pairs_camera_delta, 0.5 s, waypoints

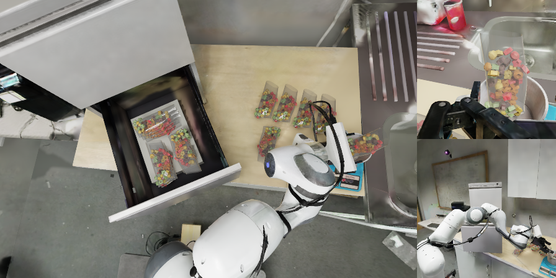R 487 29 755, 93 -12 35, 18 97 -15, 88. Camera 952, -11 -24 -96

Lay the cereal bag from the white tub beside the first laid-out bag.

position x=+68 y=-15 z=+32 rotation rx=-5.3 ry=+1.6 rz=-5.7
